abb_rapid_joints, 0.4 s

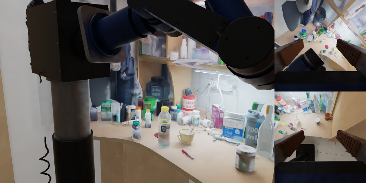R joints 73 -45 -153 -68 -120 -128, 293 -464 573, 54 4 -84, -2 -100 -6, 75. L joints -116 -80 -152 116 -152 155, 288 491 570, 74 -7 -67, 34 -83 45, 75. Torso joints 209. Base. Camera -425 -848 616, 63 74 -22, 76 -65 0
T_ROB_R: MoveAbsJ [72.9,-44.7,-153.2,-67.9,-120.2,-128.1], vmax, fine, tool0;
T_ROB_R: g_MoveTo 75.4;
T_ROB_L: MoveAbsJ [-116.5,-79.7,-151.8,116.3,-151.5,154.6], vmax, fine, tool0;
T_ROB_L: g_MoveTo 75.4;
Set_torso [209.0];
Set_base [0.0,0.0,0.0];

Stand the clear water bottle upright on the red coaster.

Set_base [17.5,-8.6,0.3];
